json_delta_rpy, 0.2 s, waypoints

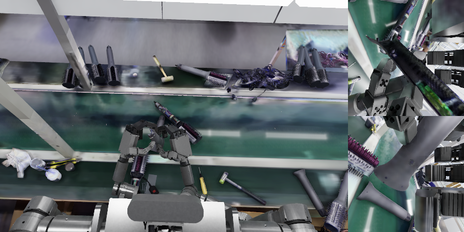R 417 50 211, 25 86 -45, -96 18 -20, 31, tips -59 -68 135, -70 -117 137, -36 -110 118, -6 -90 65. L 402 74 271, 6 -93 -35, 99 0 17, 28, tips -56 91 120, -64 135 124, -33 138 122, -11 105 33. Camera -14 -9 1227, 48 -1 -87, 3 -100 2

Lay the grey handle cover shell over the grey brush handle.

{"right": {"position": {"x": -0.1, "y": 0.1, "z": -0.2}, "grip": 0.23, "index": {"index_x": 0.0, "index_y": 0.1, "index_z": 0.0}, "ring": {"ring_x": -0.1, "ring_y": 0.2, "ring_z": -0.9}}, "left": {"position": {"x": -0.1, "y": -0.3, "z": -0.1}, "rotation": {"roll": -0.3, "pitch": 0.0, "yaw": 0.0}, "grip": 0.49, "thumb": {"thumb_x": -0.6, "thumb_y": -8.5, "thumb_z": 8.4}, "index": {"index_x": -0.7, "index_y": 1.6, "index_z": 0.6}, "middle": {"middle_x": -9.0, "middle_y": 22.1, "middle_z": 6.7}, "ring": {"ring_x": -0.1, "ring_y": 0.0, "ring_z": -0.3}}}
